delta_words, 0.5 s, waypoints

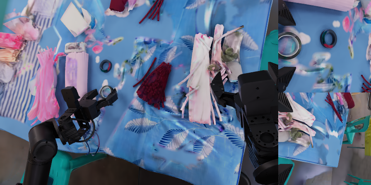R 47 565 179, -7 59 81, 100 1 8, 108. L -463 708 194, 5 77 64, 100 -1 -8, 91. Camera 720, -39 89 22, 92 40 0

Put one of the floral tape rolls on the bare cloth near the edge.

L left 1 down 1 near 1 tipaway 0 close 72
